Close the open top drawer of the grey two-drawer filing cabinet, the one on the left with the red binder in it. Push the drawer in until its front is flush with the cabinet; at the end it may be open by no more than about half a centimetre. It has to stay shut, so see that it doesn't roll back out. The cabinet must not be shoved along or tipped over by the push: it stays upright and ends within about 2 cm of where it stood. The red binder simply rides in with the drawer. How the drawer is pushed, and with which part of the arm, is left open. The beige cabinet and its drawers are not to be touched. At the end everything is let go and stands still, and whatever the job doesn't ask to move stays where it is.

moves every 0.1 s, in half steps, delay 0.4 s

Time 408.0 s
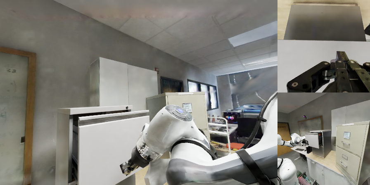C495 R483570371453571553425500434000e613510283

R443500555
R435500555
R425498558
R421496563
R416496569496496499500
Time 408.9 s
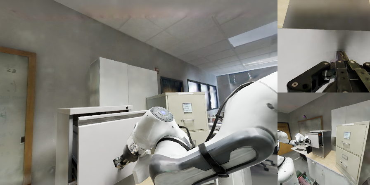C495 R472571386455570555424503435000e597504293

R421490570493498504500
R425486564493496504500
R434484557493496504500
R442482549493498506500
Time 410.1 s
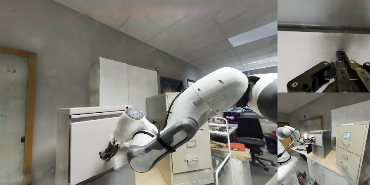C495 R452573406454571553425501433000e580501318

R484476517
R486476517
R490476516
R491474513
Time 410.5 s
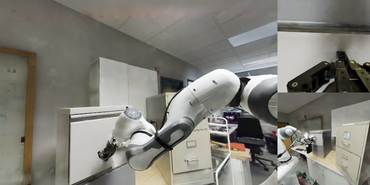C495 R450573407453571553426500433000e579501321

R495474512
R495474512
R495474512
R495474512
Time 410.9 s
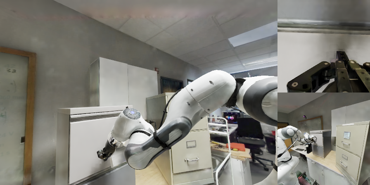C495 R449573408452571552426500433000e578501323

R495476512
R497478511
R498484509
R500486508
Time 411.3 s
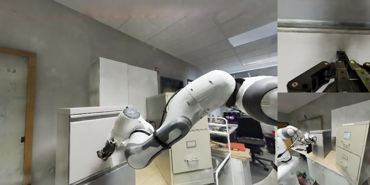C495 R449573408453571552426500433000e578501323

R500488508
R500490508
R502492506
R502494506
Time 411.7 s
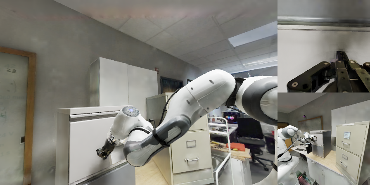C495 R448571408453571552426500433000e579501324

R502496506
R502496506
R501498504
R503500503
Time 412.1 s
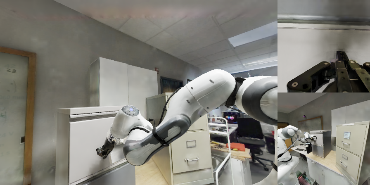C495 R448571409453571552425500433000e579501324

hold
hold
hold
hold
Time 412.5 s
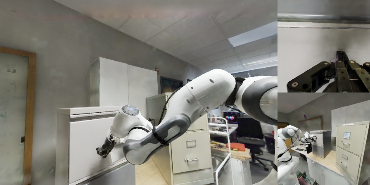C495 R448570409453571552425500434000e579501324

hold
hold
R514498483500500500514
R515498481500500500508
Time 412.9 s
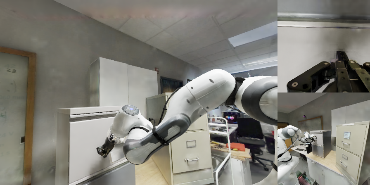C495 R448570409453571553425500434000e579501324

R526498463500500500505
R542492437499500498540
R560480415497500497540
R565464410499498496540
R570454412501500496540
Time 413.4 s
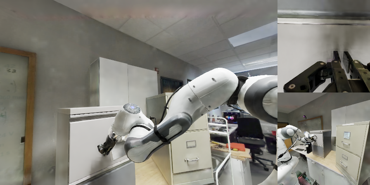C495 R450567410453570554425500434008e581500321

R562464429501500496540
R555484446498500494540
R542510465498500494540
R529530479496498493531
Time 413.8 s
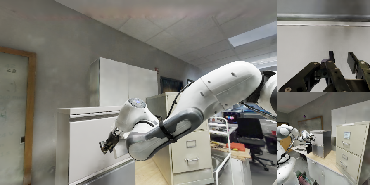C495 R456559400451570553425498433036e587500312

R519544486493498492523
R513548488493498492515
R511546486491496492507
R508544485492496494500
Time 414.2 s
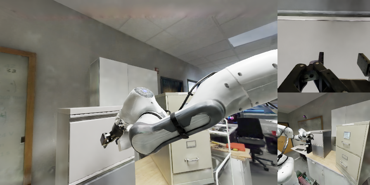C495 R461551395451567556424500435068e593501302

R506538486494496493500
R501526489497498497500
R498514492
R496504495
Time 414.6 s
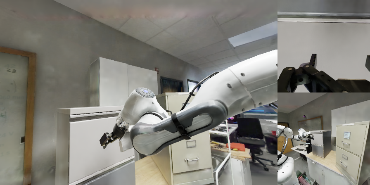C495 R462554395452569555425500434084e593501301

R495500497
R496498501
R497496503
R497496503
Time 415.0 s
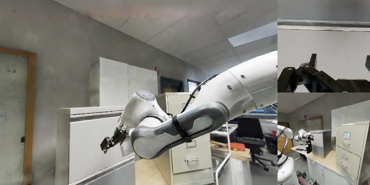C495 R463557393453571553425500434084e594501301

R499496502
R499496502
R499496502
R499496502
R499496502
R499496502
R499496502
R497496503
R496496501
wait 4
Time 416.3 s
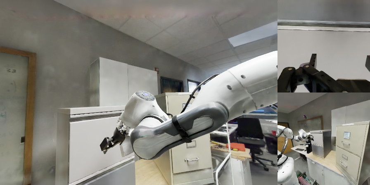C495 R463557393453571553425500434084e593501301

hold
hold
hold
hold
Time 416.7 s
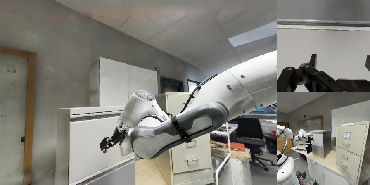C495 R462557393453570553425500434084e593501301

done
